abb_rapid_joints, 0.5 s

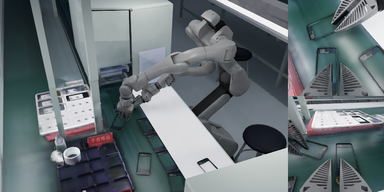R joints -77 23 -18 -125 -18 -49 -17, 507 -122 39, 77 -15 -62, -19 -98 0, 23. L joints -44 -1 154 -43 -64 -18 -49, 584 -9 35, -2 -30 -95, -85 51 -14, 23. Camera 990 1484 1273, -28 -78 -56, -94 34 0
T_ROB_R: MoveAbsJ [-76.6,22.7,-18.1,-125.1,-17.9,-49.3,-17.2], vmax, fine, tool0;
T_ROB_R: g_MoveTo 23.0;
T_ROB_L: MoveAbsJ [-43.7,-0.7,154.0,-43.4,-64.4,-17.8,-49.2], vmax, fine, tool0;
T_ROB_L: g_MoveTo 22.9;

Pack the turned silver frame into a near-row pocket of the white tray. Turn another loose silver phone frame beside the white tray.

T_ROB_R: MoveAbsJ [-75.4,17.8,-17.8,-122.1,-9.6,-46.6,-23.0], vmax, fine, tool0;
T_ROB_R: g_MoveTo 24.1;
T_ROB_L: MoveAbsJ [-40.7,-1.2,154.0,-40.4,-64.1,-18.7,-49.2], vmax, fine, tool0;
T_ROB_L: g_MoveTo 9.1;
